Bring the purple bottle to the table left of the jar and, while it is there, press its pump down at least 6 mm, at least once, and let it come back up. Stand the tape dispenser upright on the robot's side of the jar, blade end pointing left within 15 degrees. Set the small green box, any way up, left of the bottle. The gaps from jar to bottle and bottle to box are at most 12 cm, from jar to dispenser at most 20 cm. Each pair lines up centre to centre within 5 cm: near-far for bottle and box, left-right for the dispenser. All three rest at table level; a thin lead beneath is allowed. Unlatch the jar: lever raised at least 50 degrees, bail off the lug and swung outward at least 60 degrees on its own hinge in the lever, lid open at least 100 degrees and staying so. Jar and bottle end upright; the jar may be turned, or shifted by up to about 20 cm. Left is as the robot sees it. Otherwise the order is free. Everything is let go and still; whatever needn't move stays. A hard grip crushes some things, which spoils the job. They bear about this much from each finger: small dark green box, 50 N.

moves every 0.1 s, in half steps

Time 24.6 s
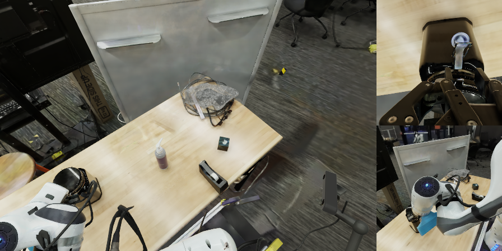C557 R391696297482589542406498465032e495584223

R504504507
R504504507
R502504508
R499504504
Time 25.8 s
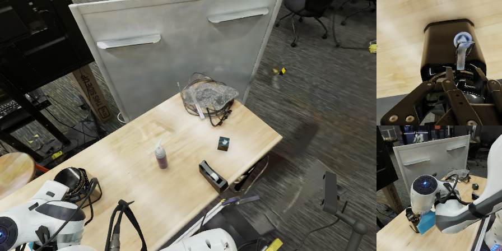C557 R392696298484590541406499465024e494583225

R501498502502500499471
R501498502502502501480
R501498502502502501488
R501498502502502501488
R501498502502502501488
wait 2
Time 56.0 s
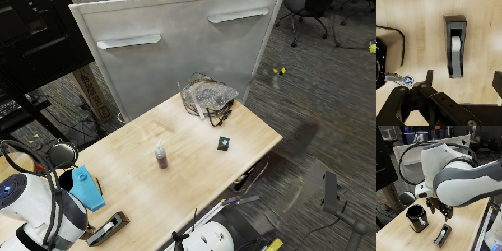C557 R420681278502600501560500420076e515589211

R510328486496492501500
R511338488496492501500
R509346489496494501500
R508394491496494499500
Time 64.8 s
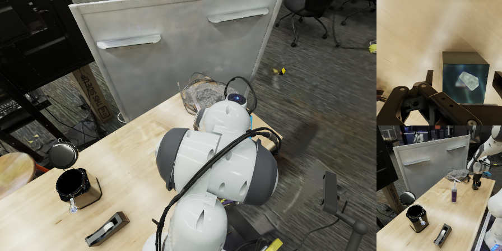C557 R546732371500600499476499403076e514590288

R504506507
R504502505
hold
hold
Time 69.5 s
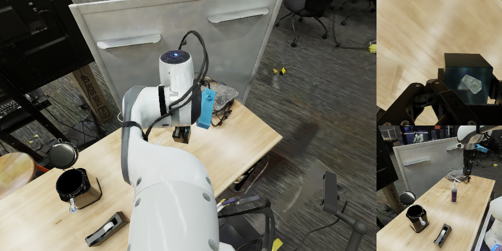C557 R497666347503600498477499403050e499581229

R422478476500500506490
R417482473500500506490
R403482469500500506490
R415484476502500506490
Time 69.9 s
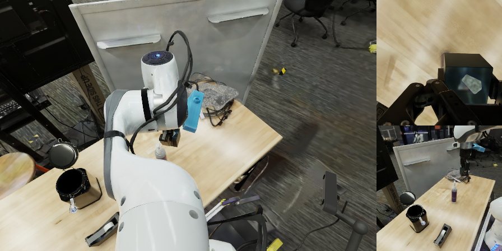C557 R486662342503600498477499403050e498583224

R412488472502500506490
R411492468502500506490
R402496465500498506490
R416498471
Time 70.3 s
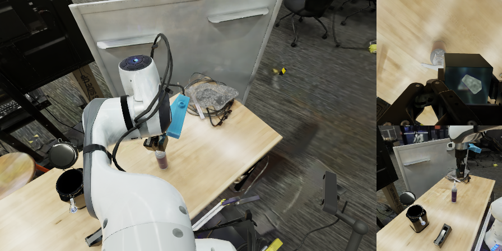C557 R475661336503600499477500403050e498584220

R414502472
R410508471
R402510467
R414510472
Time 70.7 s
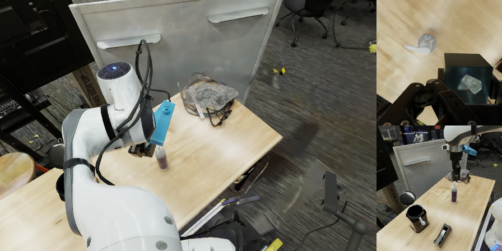C557 R464662331503600499477499403050e498585218

R422510476
R432510481
R435510484500500506490
R440508489502500506490
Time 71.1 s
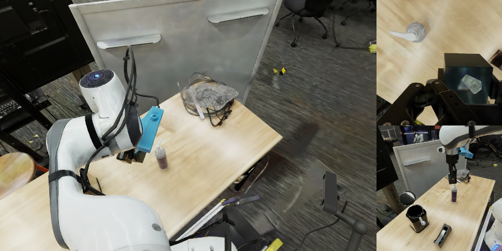C557 R458663327503600498477499403050e498586217

R445508492502500506490
R450506494502500508490
R453506497502498508490
R456506501502498508490
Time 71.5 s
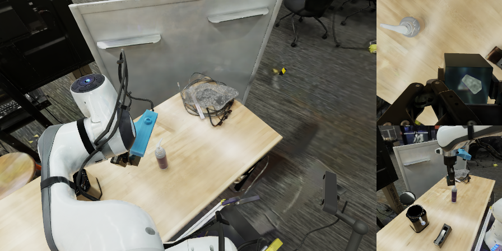C557 R453664325504600498476499403050e498586216

R456506501502498508490
R454506501502500508490
R457504503502500508490
R462504505502498508490
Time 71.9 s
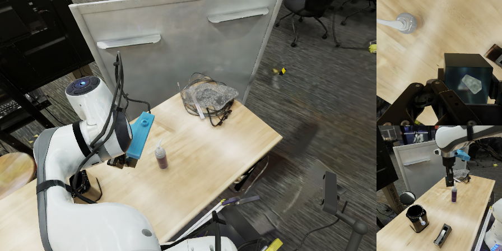C557 R451665324504600498476499403050e498586216

R467502508502498508490
R471502509502498508490
R472502511502498508490
R472502511502498508490
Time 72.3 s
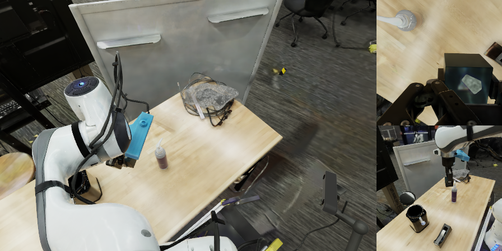C557 R449665324502600499476499403050e498586216

R478502509
R485504507
R494504506
R500502506
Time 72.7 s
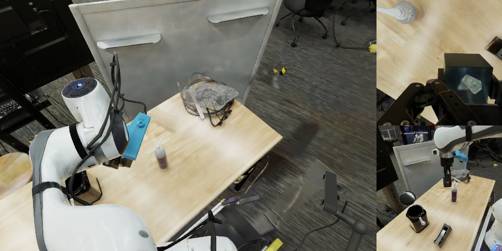C557 R447665324501600500477500403050e498586216

R502502506
R501500504
hold
hold
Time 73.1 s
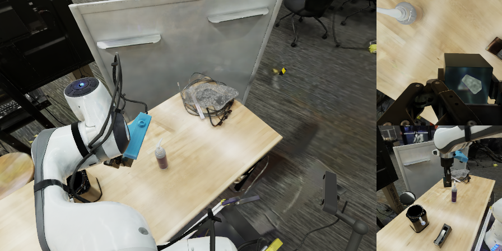C557 R447665325500600499477499403050e497586216

R498496501
R498496501
R498496501
hold
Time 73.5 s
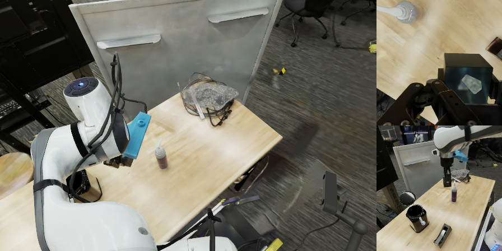C557 R447665325500600500477500403050e497586216

hold
hold
R475506487
R448512474
R426518462
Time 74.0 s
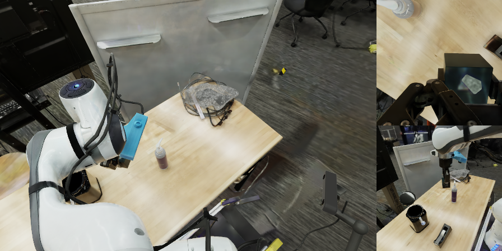C557 R443666323500600499479499402050e497586216

R434516468
R429516467
R424516464500506500490
R417518460500508500490
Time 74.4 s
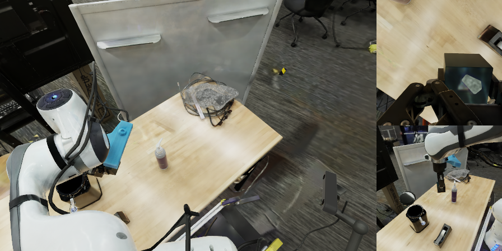C557 R433668318501600499480499402050e495586217

R429516467500508500490
R427516468500508500490
R424516464500506500490
R415518461500506500490
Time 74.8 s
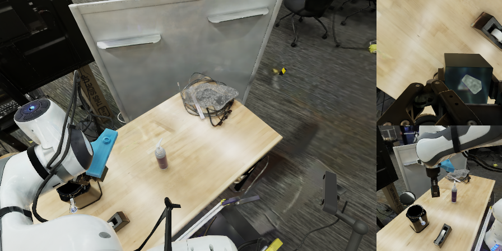C557 R422671313501600499480499402050e494585219

R429516467500506500490
R427516466500508500490
R424516464500508500490
R414518459501508502490
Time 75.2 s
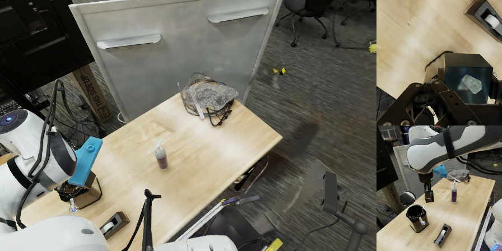C557 R411673308501600499480499402050e492584222

R427516466500506500490
R426516464500506500490
R424516464500506500490
R416518463500506500490
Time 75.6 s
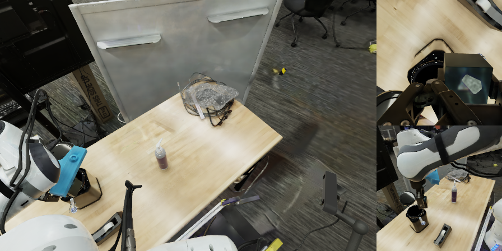C557 R402675302500600499480499402050e490583226

R433516472502506499490
R432516475501506498490
R430516477503506497490
R420518472503506497490
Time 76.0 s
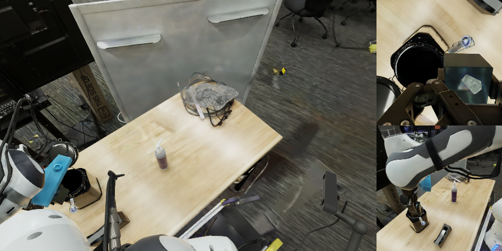C557 R391678296499600498480498402050e488582231

R434516476503506497490
R432516475501506498490
R427518474501506498490
R418520471501506498490
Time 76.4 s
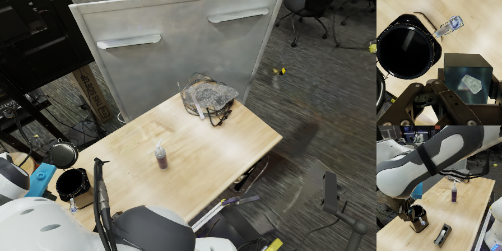C557 R379680291501600499479499402050e484582242

R429516473
R424518469
R419520468498506501490
R409524461496506501490
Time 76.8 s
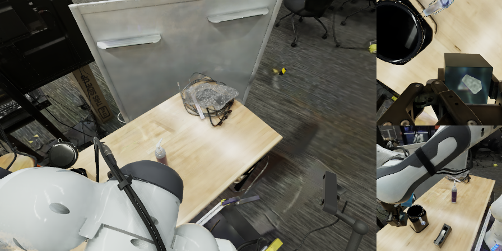C557 R371682288501600501479502402050e482582257

R423526461494504502490
R425536458493504498490
R428546461496504495490
R423550459500504494490
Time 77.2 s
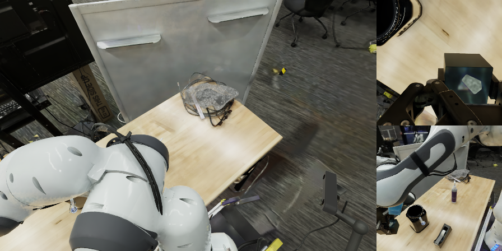C557 R357685282498600498479497402050e475589276

R437544465502504493490
R442556467504504493490
R444564473506504494490
R441574472506504494490
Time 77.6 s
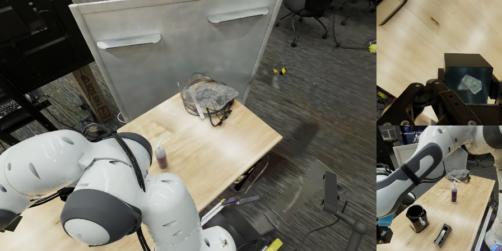C557 R348692277498600496479496402050e466596282

R453566475506504494490
R458574477507504496490
R463584482507504496490
R464594484508504498490
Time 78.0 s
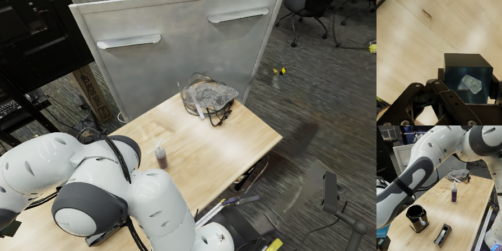C557 R343702275500600495478496402050e459602286

R468580485508504498490
R475586487508504500490
R480590489508502500490
R485592492510502499490
